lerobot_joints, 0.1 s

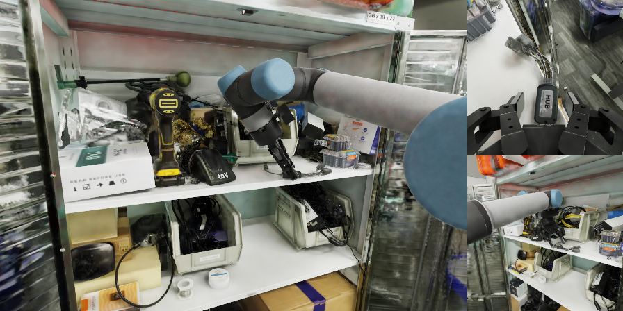R joints -174 -45 34 -67 -124 128, 737 75 341, -11 -58 -81, -89 42 -18, 53. Camera 152 498 535, 90 -39 -22, -39 -92 2
{"j1.pos": -173.8, "j2.pos": -44.8, "j3.pos": 33.8, "j4.pos": -66.6, "j5.pos": -124.3, "j6.pos": 128.4, "grip.pos": 62}

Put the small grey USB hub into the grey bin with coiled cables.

{"j1.pos": -173.9, "j2.pos": -45.0, "j3.pos": 33.9, "j4.pos": -66.6, "j5.pos": -124.2, "j6.pos": 128.4, "grip.pos": 62}
